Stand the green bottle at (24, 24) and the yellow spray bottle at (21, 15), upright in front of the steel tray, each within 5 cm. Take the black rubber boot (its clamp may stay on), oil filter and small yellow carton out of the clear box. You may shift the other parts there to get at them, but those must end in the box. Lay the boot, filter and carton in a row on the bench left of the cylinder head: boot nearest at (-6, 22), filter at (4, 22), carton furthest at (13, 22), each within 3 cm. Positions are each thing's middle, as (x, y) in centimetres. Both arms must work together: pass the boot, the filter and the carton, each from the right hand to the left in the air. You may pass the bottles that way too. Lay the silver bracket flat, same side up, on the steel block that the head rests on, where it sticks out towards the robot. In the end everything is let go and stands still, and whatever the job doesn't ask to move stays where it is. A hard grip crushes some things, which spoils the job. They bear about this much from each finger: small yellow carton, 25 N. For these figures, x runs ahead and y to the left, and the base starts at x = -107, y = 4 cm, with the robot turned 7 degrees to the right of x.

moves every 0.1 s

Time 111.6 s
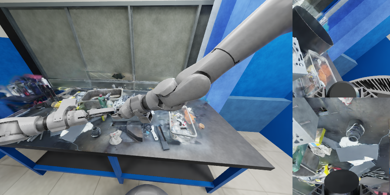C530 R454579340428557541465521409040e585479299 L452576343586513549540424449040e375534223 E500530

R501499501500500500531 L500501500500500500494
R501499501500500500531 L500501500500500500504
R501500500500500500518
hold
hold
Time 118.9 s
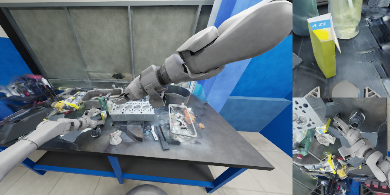C530 R465551335428556541465521409041e601469275 L390655395512568572599500483059e382567254 E500530

L501501499500500500519
hold
hold
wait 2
L498480489
L496461478
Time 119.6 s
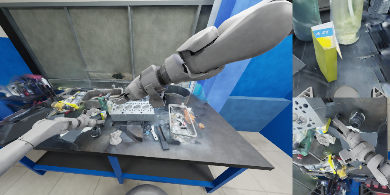C530 R465551334428556541465521409041e601469275 L390651395512567573599500484070e381566252 E500530

L498460468
L499466464
L500467465
L500468465
L502485477
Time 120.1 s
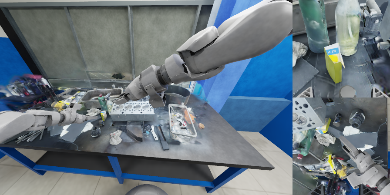C530 R465551334428556541465521409041e601469275 L386625380511567574599502484070e377555236 E500530

L506504488
L505505496
L504502498
L504502499
L504501499
L502501499
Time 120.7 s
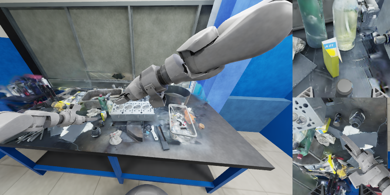C530 R465551335428556541465521409041e601469275 L387626379512568572599501483070e377555234 E500530

hold
hold
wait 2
R503507507498503499500e497500504
R512525526492510498500e491502514
R527552549484518497500e483506528
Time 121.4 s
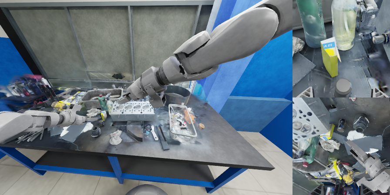C530 R467554339431558543460518410041e600469277 L387627378512568572599501483070e377555234 E500530

R543581562478525494500e476513541
R555604562475530491500e468521551
R565623552473532488500e463530555
R570630536474531486500e461538555
R567626518477528486500e461544550
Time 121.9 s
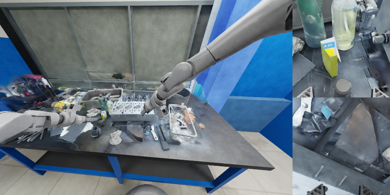C530 R500610370469586539416494446041e584482302 L387627378512568572599500483070e377555234 E500530

R558613502480523486500e463547542
R547595493484519488500e467545534
R533571488488513491500e474537523
R518544489493507494500e483524514
R506519493497503497500e492511506
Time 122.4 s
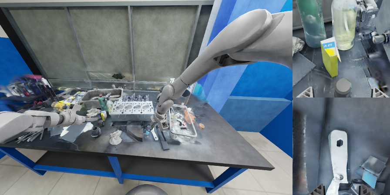C530 R518645368491596525405500469041e571498315 L387627378512568572599500483070e377555234 E500530

R502507496
R501503498
R501502498
R501501499
hold
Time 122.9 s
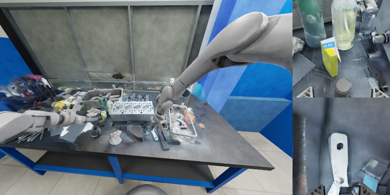C530 R518646368492596525405500470041e571499315 L387627378512568572599500483070e377555234 E500530

hold
hold
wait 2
R500506500
R500511502
R500513503500499500500
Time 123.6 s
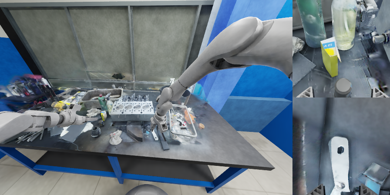C530 R519649367493597524404500470041e570501316 L387627378512568572599500483070e377555234 E500530

R498513505
R498513505
R498513505
R497513506501498501500
R497512506e504515504
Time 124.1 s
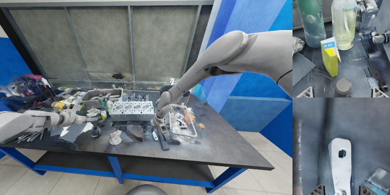C530 R519656369492597524405500469041e569507318 L387627378512568572599500483070e377555234 E500530

R497512505e504516504
R496512505
R496511505
R495509505
R495507505
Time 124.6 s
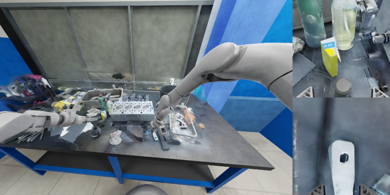C530 R519662370492597523405500469041e570513319 L387627378512568572599500483070e377555234 E500530

R496505505
R496504504
R496503504
R497501504501499501494
R497500504501499501494
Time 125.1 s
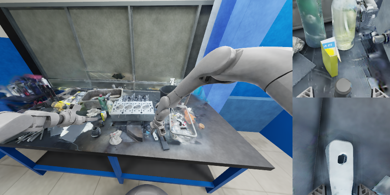C530 R518663370492597523405500469037e569515320 L387627378512568572599500483070e377555234 E500530

R498500504501499500488e504504500
R498499504501500500488e504504500
R498499502501500501488
R498499501501499501488
R498499501500499500494
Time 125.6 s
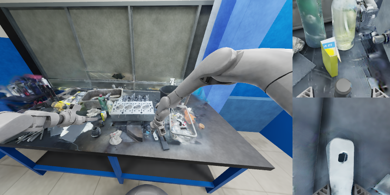C530 R518664371492597524405500469026e571515319 L387627378512568572599500483070e377555234 E500530

R498499501500500500494
R498488499500500500494
R498478496500500500504
R500463487
R503455478
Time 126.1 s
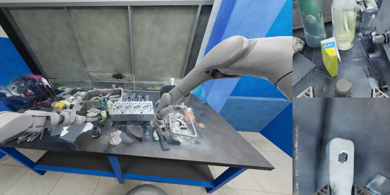C530 R518657367492597523405500468026e572509318 L387627378512568572599500483070e377555234 E500530

R502449478
R501448480
R500466491
R499485502
R499496504
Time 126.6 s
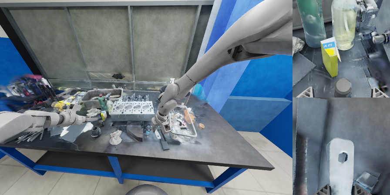C530 R519640359492597524405500468026e577494312 L387627378512568572599500483070e377555234 E500530

R499498502
R499498502
R498498501
R499499501
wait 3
R493501502500498500500e498503502
R476504507500493500500e491514508
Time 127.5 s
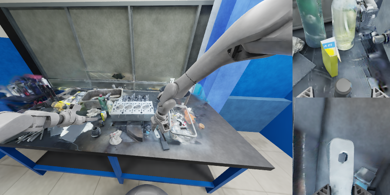C530 R516639360491596525406500467026e575496313 L387627378512568572599500483070e377555234 E500530

R457511509500486499500e482528515
R444516508499482499500e474541519
R438519505499482499500e470549518
R440519504499484499500e468552515
R449518500498487499500e470550510
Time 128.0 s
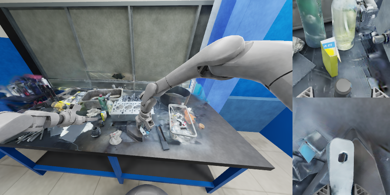C530 R488642367484596523417500444026e564512320 L387627378512568572599500483070e377555234 E500530

R464516498498491498500e476542505
R481513496498495498500e484528502
R495510495498498499500e493513501
R501506497
R501504498
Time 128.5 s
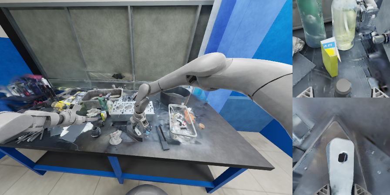C530 R478646367483596520421499438026e557523321 L387627378512568572599500483070e377555234 E500530

R502504497
R502503497
R502503497
R502503497
R501502499
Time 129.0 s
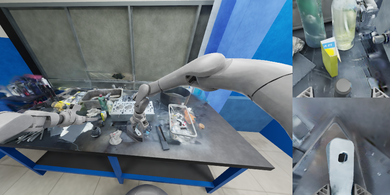C530 R478646367483597520422499438026e557524321 L387627378512568572599500483070e377555234 E500530

hold
hold
R501501500
R501503500
R501504500
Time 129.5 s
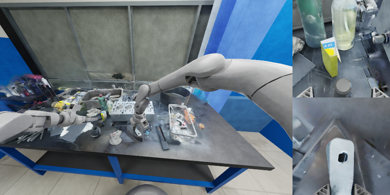C530 R478647366484597520422499437026e557524321 L387627378512568572599500483070e377555234 E500530

R500503501
R499502501
R499502501
R499502501
R499503502
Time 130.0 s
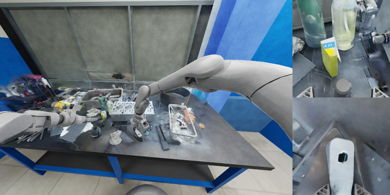C530 R478648366484597519422499437026e557525321 L387627378512568572599500483070e377555234 E500530

R499503503
R498502502
R498501502
R500500500
hold
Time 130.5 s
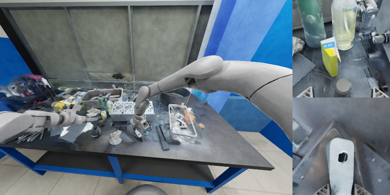C530 R478649366484597519422499437026e557525321 L387627378512568572599500483070e377555234 E500530

hold
hold
R500500501500500500534
R500500501500500499534
R500499501500500500520
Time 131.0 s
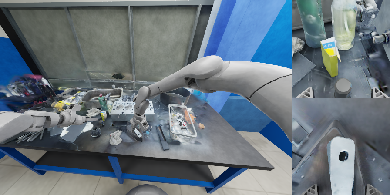C530 R478649366484597520422500437058e557525321 L387627378512568572599500483070e377555234 E500530

hold
hold
hold
hold
R503483496
R506466493
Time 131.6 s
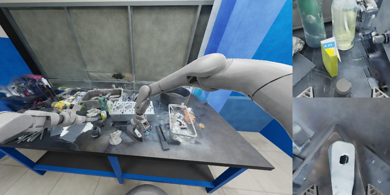C530 R479646364484597519422499437059e559522321 L387627378512568572599500483070e377555234 E500530

R506456493
R507455492
R508456491
R508455492
R505472496
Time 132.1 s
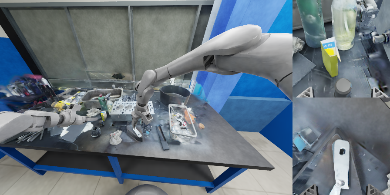C530 R483627360484597519422499437059e565509319 L387627378512568572599500483070e377555234 E500530

R501489499
R500498498
R499498497
R499498498
R499498498
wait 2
